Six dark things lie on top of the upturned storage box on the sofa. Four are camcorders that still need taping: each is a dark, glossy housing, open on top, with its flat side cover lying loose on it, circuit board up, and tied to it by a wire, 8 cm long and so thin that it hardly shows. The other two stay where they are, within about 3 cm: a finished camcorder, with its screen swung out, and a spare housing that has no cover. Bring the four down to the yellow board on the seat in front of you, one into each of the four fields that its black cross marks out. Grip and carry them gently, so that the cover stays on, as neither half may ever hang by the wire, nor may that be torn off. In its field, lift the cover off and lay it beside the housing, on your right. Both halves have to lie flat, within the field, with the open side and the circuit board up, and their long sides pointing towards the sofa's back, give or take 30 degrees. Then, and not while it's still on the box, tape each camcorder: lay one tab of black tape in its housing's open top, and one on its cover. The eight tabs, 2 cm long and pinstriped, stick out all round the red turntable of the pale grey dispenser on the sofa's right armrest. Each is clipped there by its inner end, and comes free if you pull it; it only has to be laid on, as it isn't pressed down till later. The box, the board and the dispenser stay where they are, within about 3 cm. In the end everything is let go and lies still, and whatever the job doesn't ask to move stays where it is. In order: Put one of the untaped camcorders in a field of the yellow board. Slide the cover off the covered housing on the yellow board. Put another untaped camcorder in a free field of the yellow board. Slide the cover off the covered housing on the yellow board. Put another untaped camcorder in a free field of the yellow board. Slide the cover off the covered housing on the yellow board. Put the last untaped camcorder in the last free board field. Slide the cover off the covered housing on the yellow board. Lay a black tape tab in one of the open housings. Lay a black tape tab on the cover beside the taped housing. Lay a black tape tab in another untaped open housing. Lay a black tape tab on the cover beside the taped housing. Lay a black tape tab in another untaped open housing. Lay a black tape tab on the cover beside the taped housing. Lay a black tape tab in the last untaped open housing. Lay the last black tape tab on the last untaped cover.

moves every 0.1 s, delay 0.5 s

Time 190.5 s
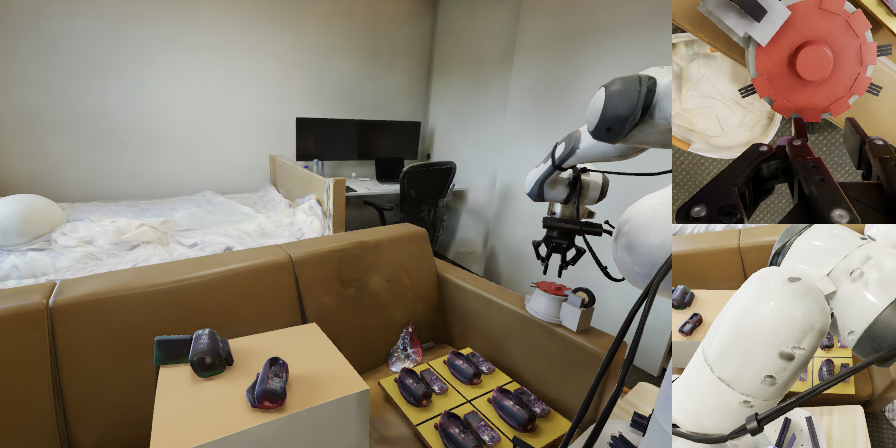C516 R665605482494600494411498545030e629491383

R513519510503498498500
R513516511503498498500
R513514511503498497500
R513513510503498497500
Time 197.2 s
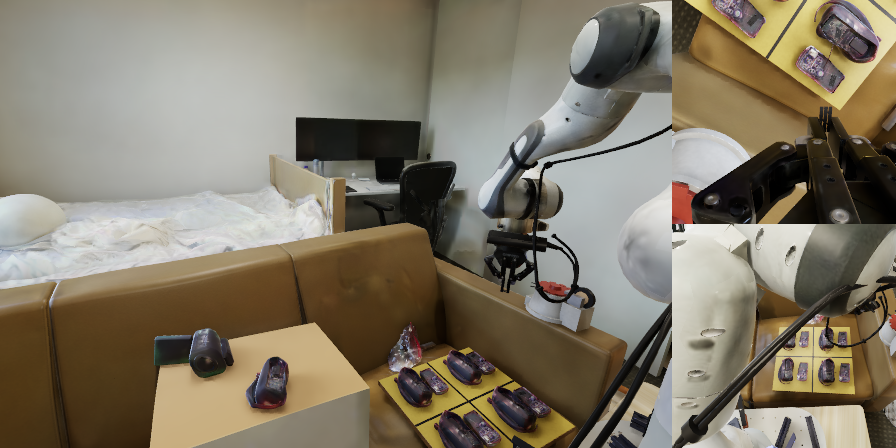C516 R618610464497600494413500549007e612470376

R470512494504500499493
R465515491504501499493
R473512495504500500493
R472514495504500500493
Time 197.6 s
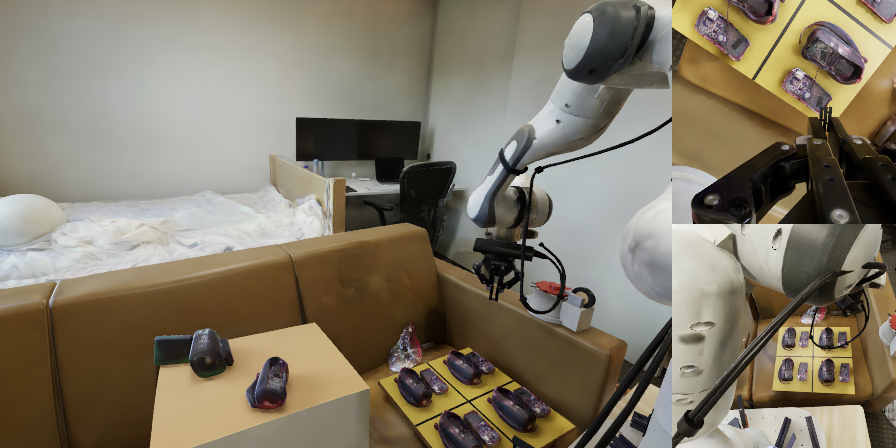C516 R608615458498600495414501551007e607469376

R472517496504500499493e483506506
R467521494504501499493e480509508
R474518498503501499493
R471522498503501500493
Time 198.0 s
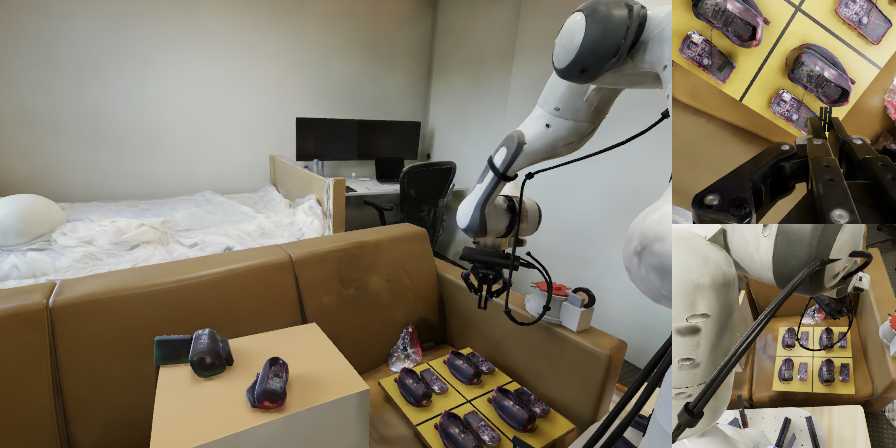C516 R599618454498600495414501552007e604469376

R471525499503501500493
R467530497504501501493
R474525501503501501493
R472528500503501501493
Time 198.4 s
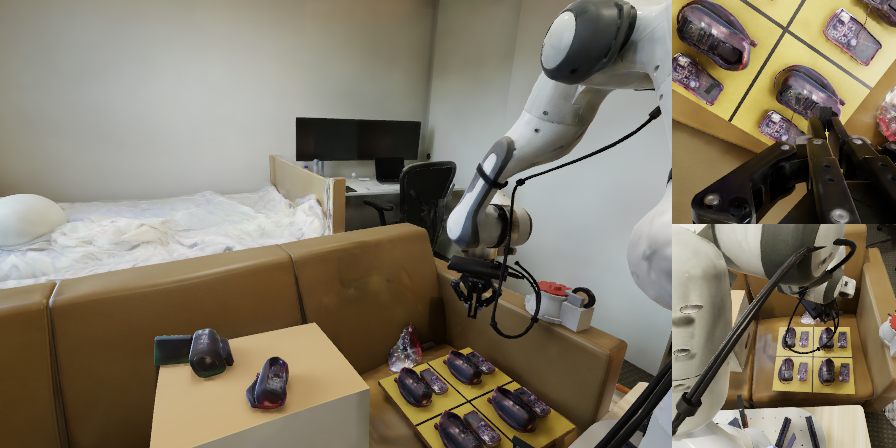C516 R591623449499600496415502552007e599470377

R471529500503501500493
R467533498504501500493
R474527501503501500493
R472530500503501501493
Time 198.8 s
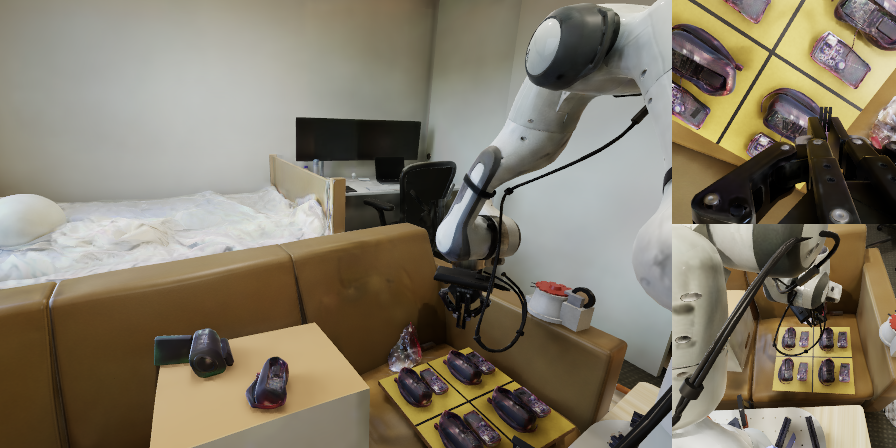C516 R583628445500600496415502553007e595472378

R472531501503501501493
R468535500503501501493
R474529503503501501493
R474534504503501501493
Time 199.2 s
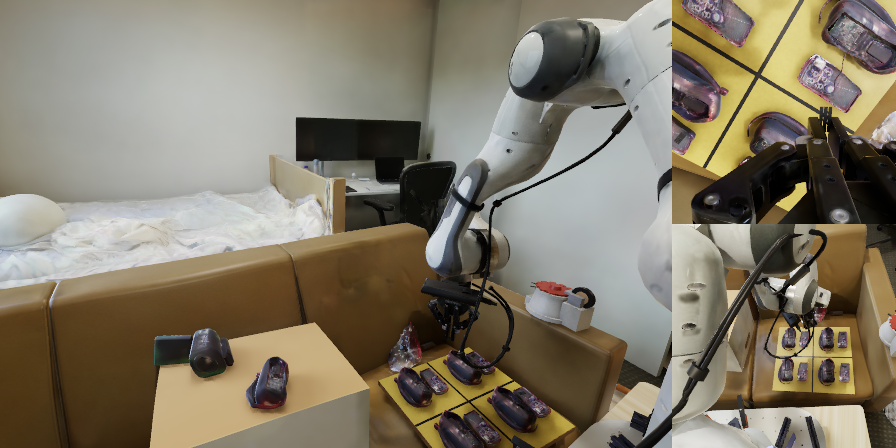C516 R575635441500600496416502554007e590476381

R475536507503501501493
R475539507503502501493
R477536508503501501493
R482535510503501501493
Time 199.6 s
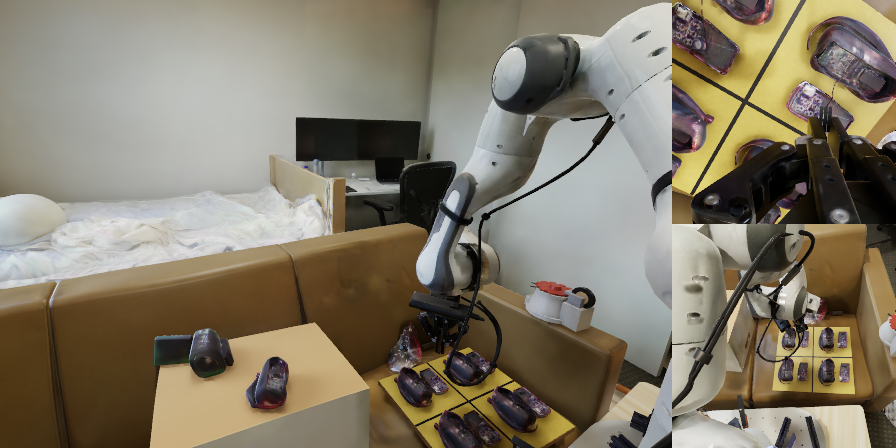C516 R568642437501600496416503555007e584480383

R488531513503501501493
R491528515503501502493
R493526515503501502493
R493523514503501502493
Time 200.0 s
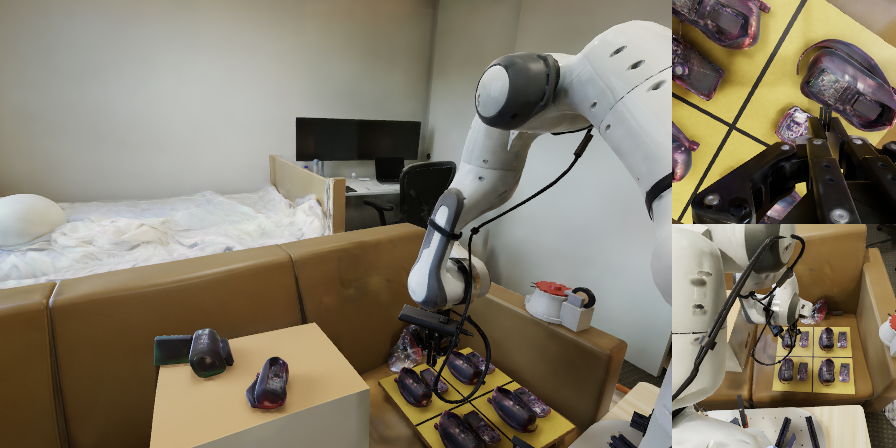C516 R562650434501600497417503556007e579486385

R492519513503501502493
R492518513503501502493
R492518512503500502493
R492519512503500502493
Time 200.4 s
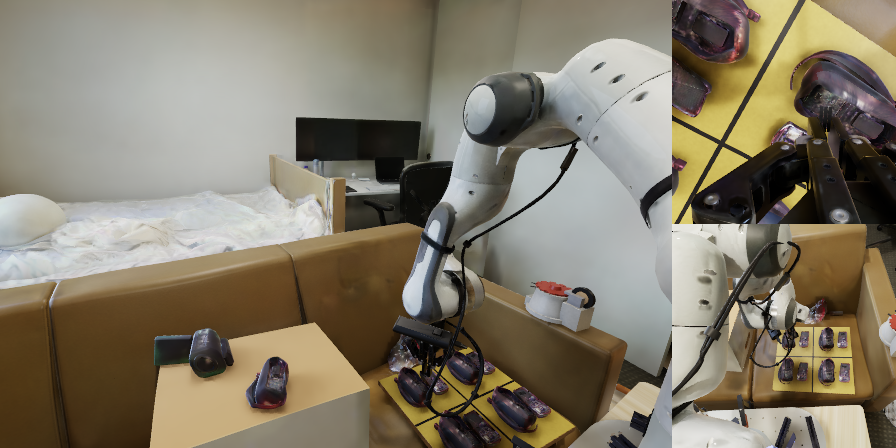C516 R561656434502600497417503556007e577491387

R492519512503500502493
R493516512502500502493
R493514512
R493511512
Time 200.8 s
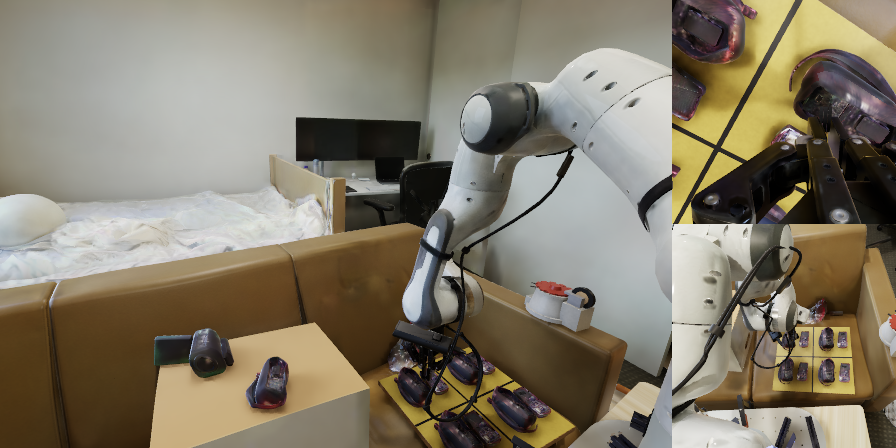C516 R561658434501600497417503556007e576494388

R493510511
R493510510
R493510510
R494509508
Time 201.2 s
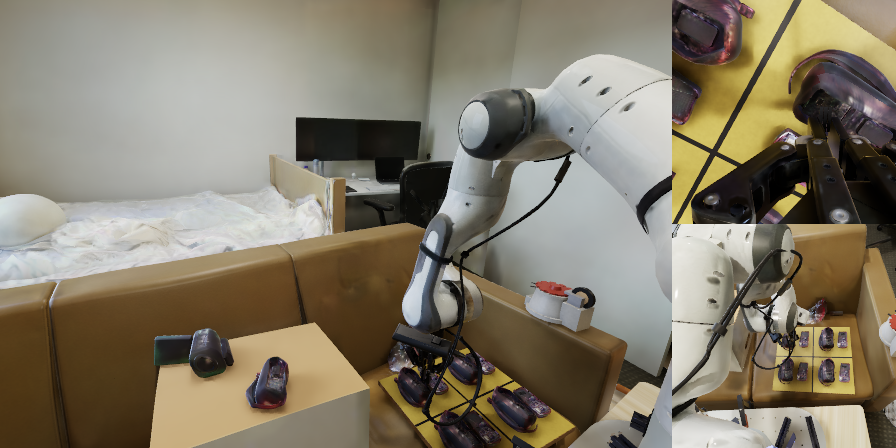C516 R561661435501600497417503556007e576496388

R494507506
R495504503
R497501501
hold
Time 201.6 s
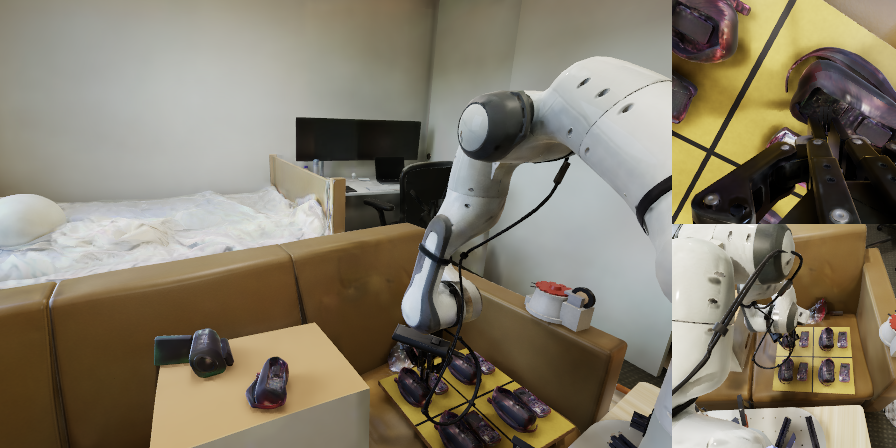C516 R560661436501600498417502556007e576497389

R501498499
R501497499
R501498499
R501498499
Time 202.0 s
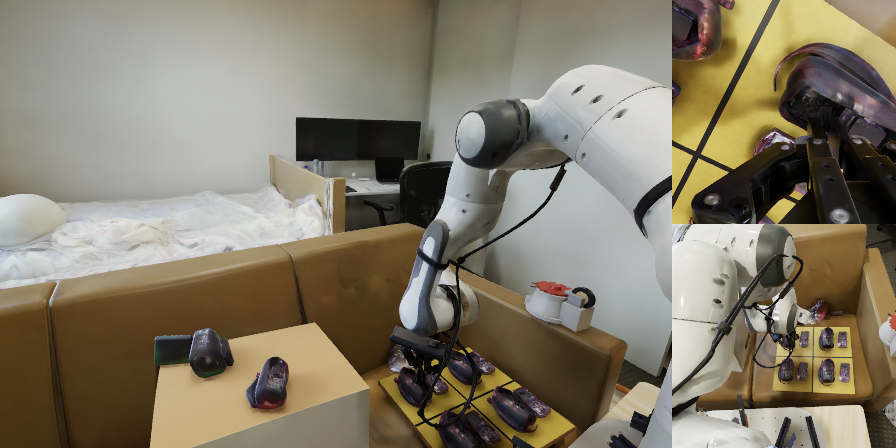C516 R559664437500600499417500556007e576500389

R501498499
R501498499
R500498499
R500498499
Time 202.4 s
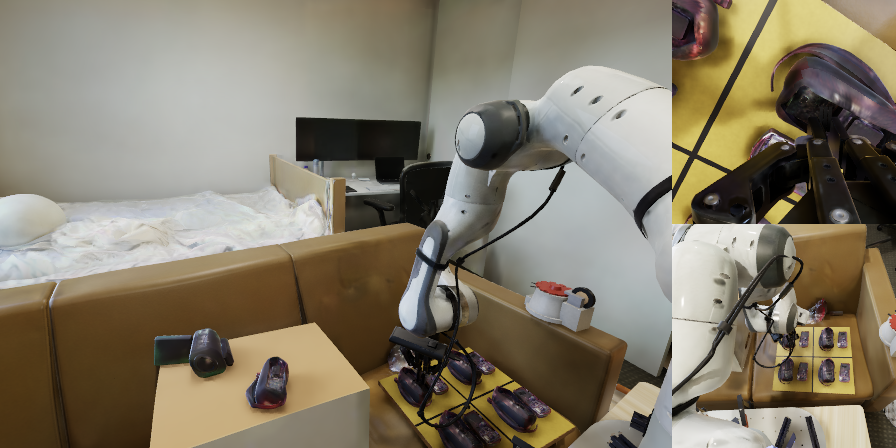C516 R559664438500600499417500556007e576500390

R500498498
R500498499
R501498499
R501498499
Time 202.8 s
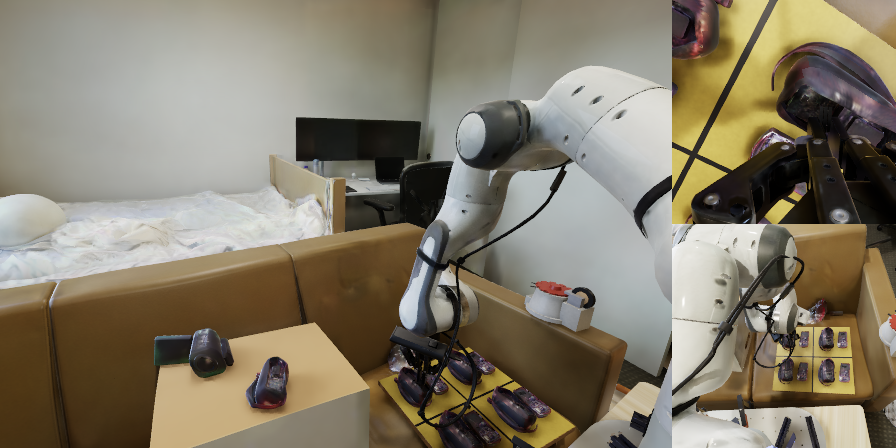C516 R559664438499600499417500556007e576500390

R501498499
R501498499
R501498498500500499517
R501498498500500499517
R501498498500500499517
R500499499500500499508
R500491500
R500483500
R506465503500498500500
R512451505500496500500
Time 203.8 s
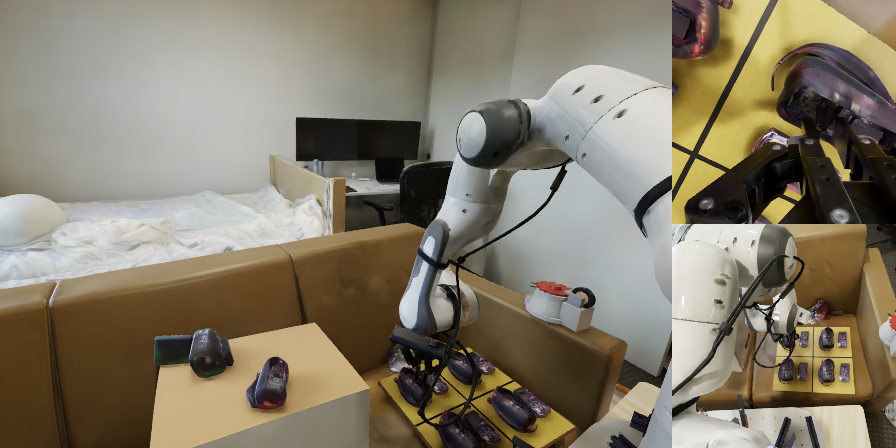C516 R559663437499600499417500556024e576499389

R528442511499489500500
R542439515498484500500
R553441518498479500500
R558444520498476501500
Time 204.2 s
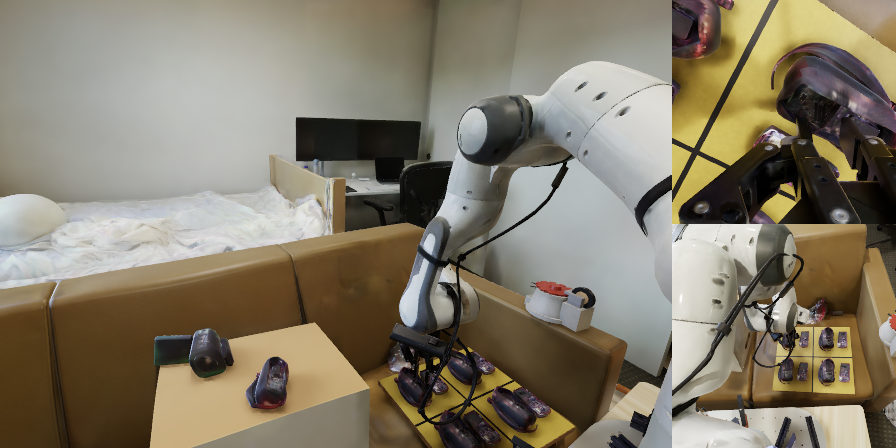C516 R558660438499600500417499556025e578495388

R559449521498474501500
R557452522498473501500
R555456523498472501500
R553459525499472501500
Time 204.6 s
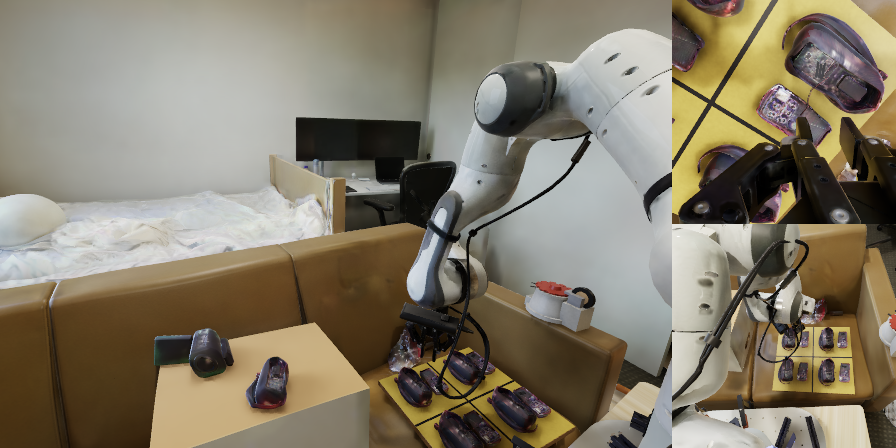C516 R567644444499600501411499545025e585484385

R548466526499474501500
R543472526499477500500
R539477526499479500500
R537480526499480500500
